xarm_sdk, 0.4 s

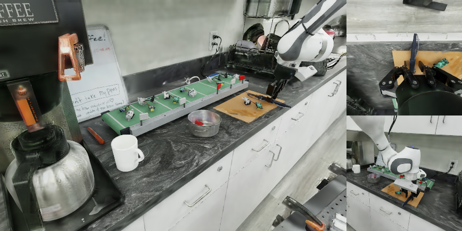R 545 -210 26, 16 3 -99, -17 99 0, 46. Camera 46 625 425, 75 -45 -49, -52 -86 -1
arm.set_servo_cartesian([544.7, -210.4, 25.7, -179.9, 9.4, -170.5])
arm.set_gripper_position(445)

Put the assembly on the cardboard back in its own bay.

arm.set_servo_cartesian([547.7, -199.3, 64.5, -179.9, 11.3, -172.0])
arm.set_gripper_position(529)
